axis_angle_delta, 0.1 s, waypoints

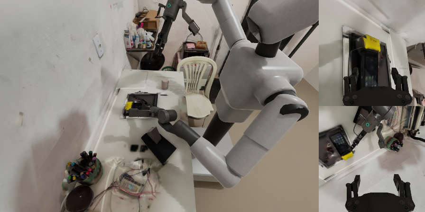R 432 -42 441, 32 49 -81, 12 83 55, 72. L 547 12 102, 67 -57 -49, -3 -67 74, 72. Camera 390 522 721, 4 -65 -76, -100 -7 0

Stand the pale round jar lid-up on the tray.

right position: 2.0 -7.0 -11.1; rotation: -0.56 0.26 -0.79 19.2
left position: 0.0 0.0 0.0; rotation: -0.91 -0.40 0.11 0.9; gripper: 7.2
